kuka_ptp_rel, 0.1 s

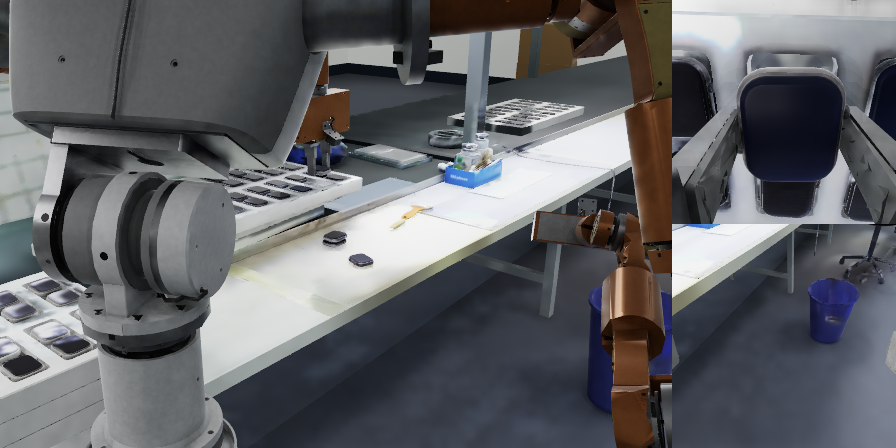R joints 98 -89 -63 -118 25 31 -7, 420 -459 100, 93 -1 -37, -2 -100 -4, 84. L joints -17 93 -25 -44 -65 94 53, 595 42 136, 1 -1 -100, -92 39 -1, 36. Camera -713 -335 500, 91 24 -34, 25 -97 0

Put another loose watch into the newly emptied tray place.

L: PTP_REL {A1 -0.06, A2 -0.03, A3 -0.02, A4 -0.04, A5 0.00, A6 0.04, A7 -0.01}
L: GRIP(25.9)
